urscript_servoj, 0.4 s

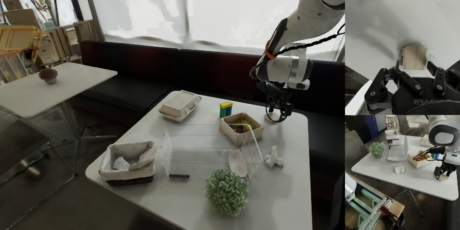R joints -16 43 -28 -117 39 150 57, 394 -419 15, -1 0 -100, 77 -64 -1, 76. Camera 272 471 573, 55 -62 -56, -77 -63 -7
servoj([-0.2791, 0.7462, -0.4966, -2.0345, 0.6731, 2.6162, 0.9950])
rq_move(33)

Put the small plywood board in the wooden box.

servoj([-0.2847, 0.7589, -0.4922, -2.0207, 0.6735, 2.6166, 0.9961])
